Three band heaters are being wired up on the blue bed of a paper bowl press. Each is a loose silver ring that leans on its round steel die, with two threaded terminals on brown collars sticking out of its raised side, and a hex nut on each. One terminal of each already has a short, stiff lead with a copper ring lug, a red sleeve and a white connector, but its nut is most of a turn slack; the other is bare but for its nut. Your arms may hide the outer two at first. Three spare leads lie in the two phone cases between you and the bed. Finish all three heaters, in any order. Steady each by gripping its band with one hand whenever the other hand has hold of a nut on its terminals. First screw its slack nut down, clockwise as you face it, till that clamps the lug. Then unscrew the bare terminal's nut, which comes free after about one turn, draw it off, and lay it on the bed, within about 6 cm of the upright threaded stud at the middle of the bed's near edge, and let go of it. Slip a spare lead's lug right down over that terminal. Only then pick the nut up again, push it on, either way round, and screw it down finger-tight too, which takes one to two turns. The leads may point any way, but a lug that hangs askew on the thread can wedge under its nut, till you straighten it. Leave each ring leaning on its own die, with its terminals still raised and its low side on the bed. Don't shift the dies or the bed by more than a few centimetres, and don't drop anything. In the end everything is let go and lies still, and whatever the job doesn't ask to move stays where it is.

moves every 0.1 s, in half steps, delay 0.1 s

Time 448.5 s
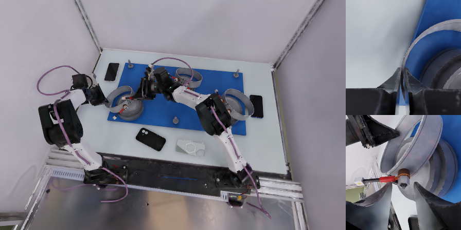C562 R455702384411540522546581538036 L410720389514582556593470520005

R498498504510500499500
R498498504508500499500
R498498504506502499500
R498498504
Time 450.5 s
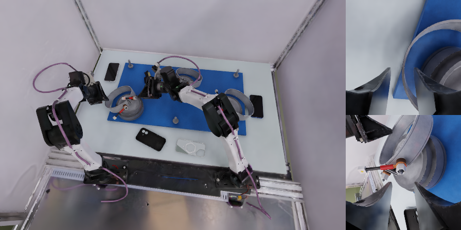C562 R463697384412539526547578541036 L407713389513582556594471520036

R522478481496494500500 L493450491
R522488481494494499500 L497460490
R522484483494494499500 L497460492
R522480485496494500500 L497458494503502496500
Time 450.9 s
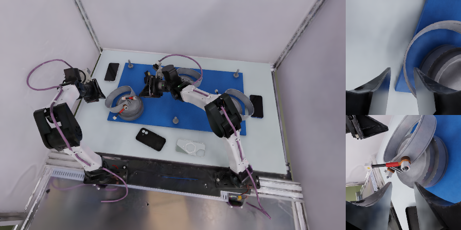C562 R465696383412540525547578541036 L406709387513583554594472521036

R524476485 L496454497505502495500
R522474485 L496454498505502495500
R520476485 L498458500505502495500
R516478486 L500464500505502495500
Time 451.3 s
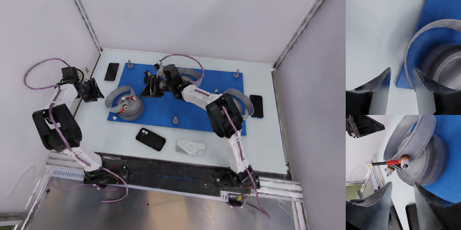C562 R466695383412539525547578541036 L405707387512583555594472521036

R516484486 L504470500505502493500
R516486486 L504472500505502493500
R514486486 L502472502505502493500
R514486486 L502472502505502495500
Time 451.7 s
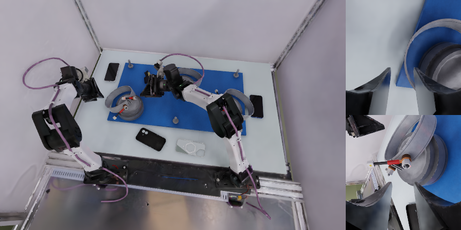C562 R466695383411540524546579541036 L405706387513583554594471521036

R513484488 L502474504505500495500
R507488493 L502482502
R503496496 L504492500
R500506496
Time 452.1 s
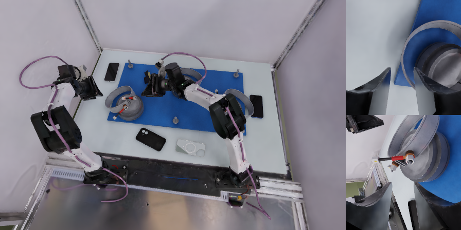C562 R468691382411539523545579541036 L405702387515581557593469519036

R500508498 L500504500
R500508500 L500504500
R498506500 L498504502
R498506502 L498504502
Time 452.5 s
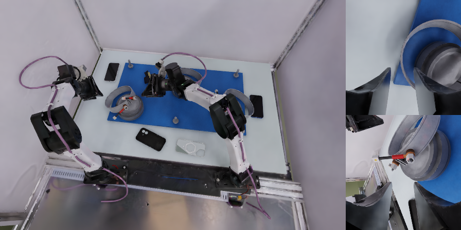C562 R468692381411539523545579541036 L405702387515581556593469519036

R498504502 L498504502
R498504500 L498504502
R498504502 L498504502
R498504502 L498504502
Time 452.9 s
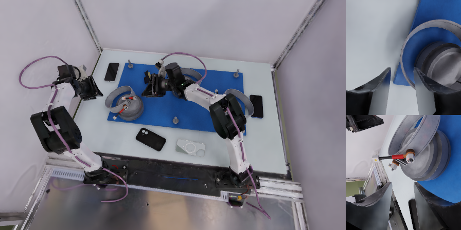C562 R468692381411539523545579541036 L405702387515581557593469519036

R498504500 L498504500
R498504502 L498504500
R498504502 L498504500
R498504502 L500504500
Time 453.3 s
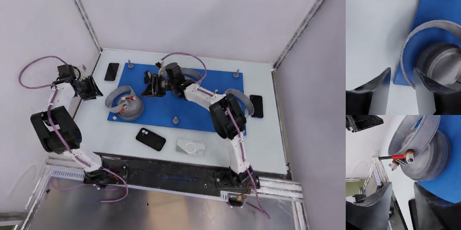C562 R468692381411539523545579541036 L405702387515581557593469520036

R498504502
R498504502 L500504500
R498504502
R498504502
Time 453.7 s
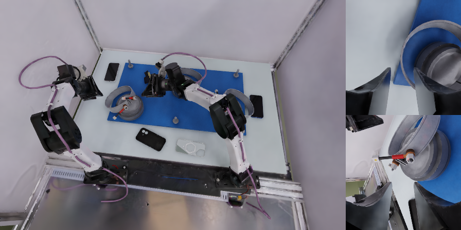C562 R468692381411539523545579541036 L405702387515581557593469520036

R498504502
hold
R498504502
done
